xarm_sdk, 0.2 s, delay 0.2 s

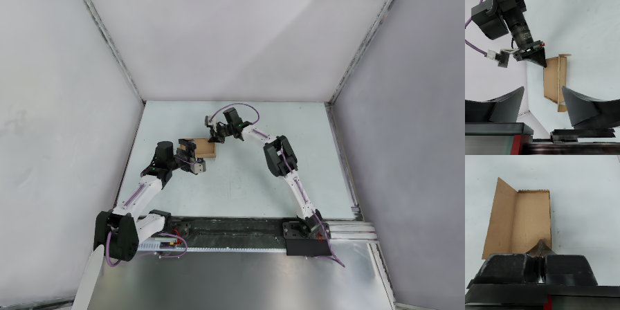R 439 138 69, 0 90 -43, 100 1 2, 0. L 319 193 161, 63 -62 -46, -60 -1 -80, 88. Camera -179 2 985, 50 2 -87, 1 -100 -1
right.set_servo_cartesian([438.6, 138.5, 69.0, 177.3, -64.3, 93.1])
right.set_gripper_position(0)
left.set_servo_cartesian([318.9, 192.9, 161.3, -120.0, -22.0, -122.5])
left.set_gripper_position(844)

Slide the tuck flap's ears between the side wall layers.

right.set_servo_cartesian([433.9, 137.5, 65.9, 181.3, -63.3, 89.5])
left.set_servo_cartesian([368.9, 178.5, 158.2, -117.5, -21.0, -123.4])
left.set_gripper_position(850)
